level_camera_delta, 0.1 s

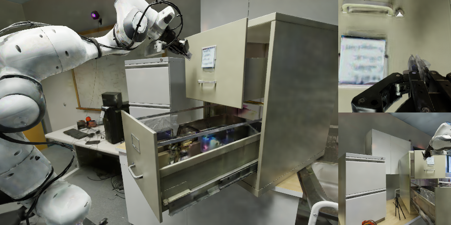R 95 -57 793, 71 53 47, -56 1 83, 0. Camera 590, -1 24 97, 100 5 0

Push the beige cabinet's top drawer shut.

R524496511502499501501
